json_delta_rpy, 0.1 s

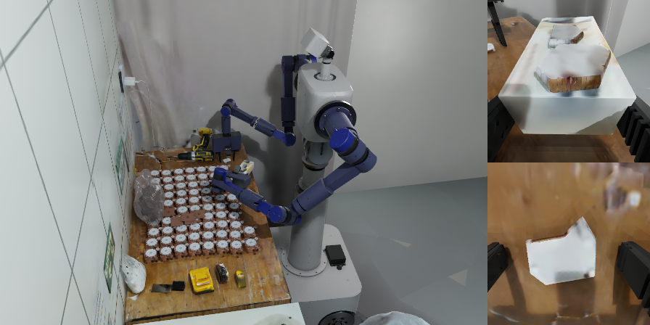R 392 -276 15, 0 1 -100, 99 14 0, 66. L 335 -96 43, -46 -82 -35, -87 50 -1, 51. Camera 515 1619 1291, -9 -82 -56, -99 11 0

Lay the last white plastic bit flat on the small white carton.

{"right": {"position": {"x": -0.1, "y": 1.0, "z": 0.8}, "rotation": {"roll": 0.0, "pitch": 0.0, "yaw": -0.2}, "grip": 0.29}, "left": {"grip": 0.14}}
